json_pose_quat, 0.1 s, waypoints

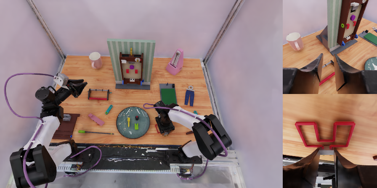R 138 -212 14, 0 -1 -100, 31 -95 1, 29. L 331 252 256, 80 -60 4, -60 -80 0, 24. Camera -120 -49 917, 50 -1 -86, 1 -100 2
{"right": {"position": [0.138, -0.212, 0.014], "rotation": [0.005, 0.988, 0.155, -0.002], "gripper": 0.029}, "left": {"position": [0.331, 0.252, 0.256], "rotation": [0.227, 0.657, -0.219, 0.685], "gripper": 0.024}}

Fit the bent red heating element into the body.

{"right": {"position": [0.137, -0.212, 0.069], "rotation": [0.003, 0.988, 0.152, -0.004], "gripper": 0.000}, "left": {"rotation": [0.221, 0.659, -0.218, 0.685]}}
